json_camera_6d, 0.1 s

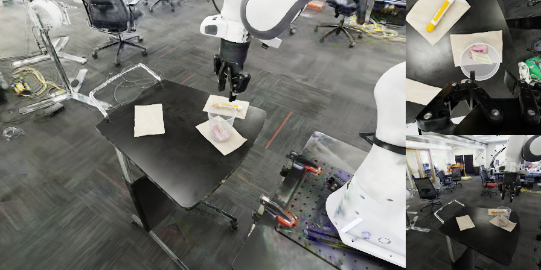R 70 -124 722, -7 71 70, 51 63 -59, 49. Camera 624, 0 -69 -72
{"arm": {"position": [0.070, -0.124, 0.722], "rotation": [0.860, -0.312, 0.403, 0.505, 0.629, -0.591], "gripper": 0.049}}

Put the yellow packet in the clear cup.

{"arm": {"position": [0.082, -0.152, 0.685], "rotation": [0.871, -0.350, 0.344, 0.490, 0.627, -0.606], "gripper": 0.053}}
